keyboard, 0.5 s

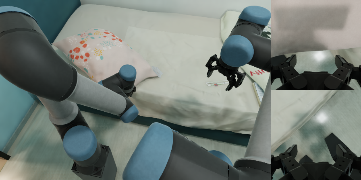R 344 551 461, 1 100 -2, 60 -2 -80, 85. L -65 834 562, -12 98 16, 76 -1 64, 85. Camera 864, 0 80 60, 100 0 0

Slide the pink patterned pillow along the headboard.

L> a27 w3 e2
